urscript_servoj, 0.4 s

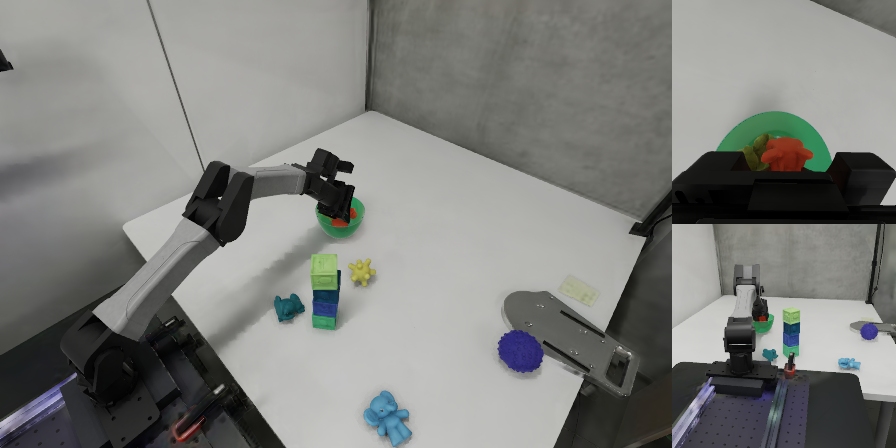R joints 11 165 137 -22 10 -7, 639 88 61, 67 -5 -74, 16 -96 22, 37. Camera 108 -412 731, 52 51 -69, 70 -71 0
servoj([0.1925, 2.8714, 2.3917, -0.3763, 0.1814, -0.1199])
rq_move(129)

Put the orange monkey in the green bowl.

servoj([0.1824, 2.8772, 2.3791, -0.3413, 0.1626, -0.1278])
rq_move(255)
